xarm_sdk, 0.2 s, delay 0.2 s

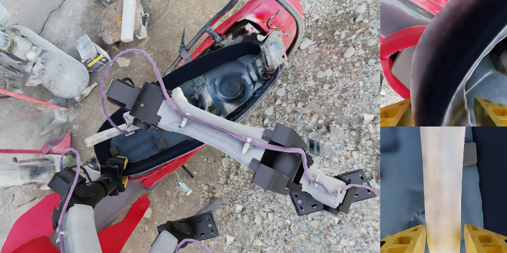R 366 141 770, 30 26 -92, 95 1 31, 31. L 258 355 700, 41 -10 -90, 79 -46 41, 50. Camera 134 -58 1317, 27 22 -94, -29 -91 -30
right.set_servo_cartesian([366.1, 140.6, 770.0, 161.2, -14.0, 95.1])
right.set_gripper_position(287)
left.set_servo_cartesian([257.7, 355.0, 700.0, 155.6, -6.5, 62.6])
left.set_gripper_position(453)

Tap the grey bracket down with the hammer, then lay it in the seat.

right.set_servo_cartesian([354.9, 119.6, 745.7, 165.0, -5.5, 96.2])
right.set_gripper_position(0)
left.set_servo_cartesian([256.2, 354.1, 698.5, 156.1, -6.2, 62.1])
left.set_gripper_position(92)
